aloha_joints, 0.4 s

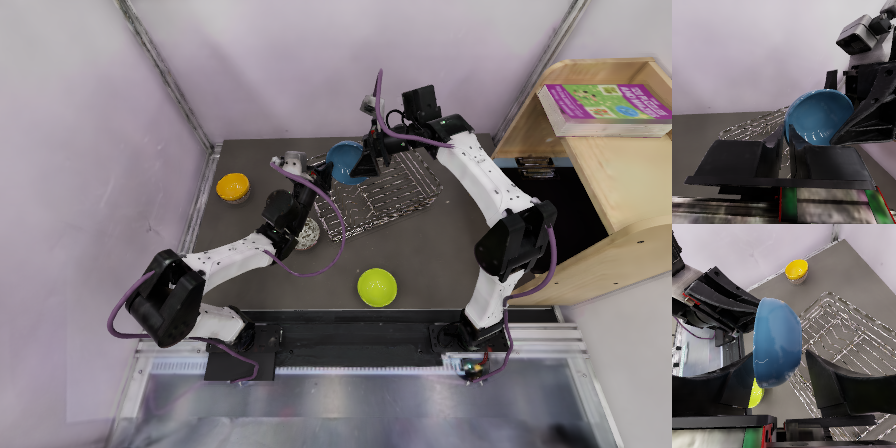R joints 22 108 109 -43 -53 -16, 380 -11 296, 10 91 -40, 91 -25 -32, 74. L joints -38 81 41 54 -16 -11, 382 64 299, 91 -35 22, -40 -88 26, 6. Camera -111 19 854, 49 3 -87, 0 -100 -4
[-0.655, 1.421, 0.713, 0.946, -0.273, -0.195, 0.07, 0.384, 1.886, 1.906, -0.759, -0.926, -0.285, 0.84]

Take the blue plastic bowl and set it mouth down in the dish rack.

[-0.655, 1.421, 0.713, 0.946, -0.273, -0.195, 0.00, 0.384, 1.884, 1.914, -0.767, -0.929, -0.292, 0.83]
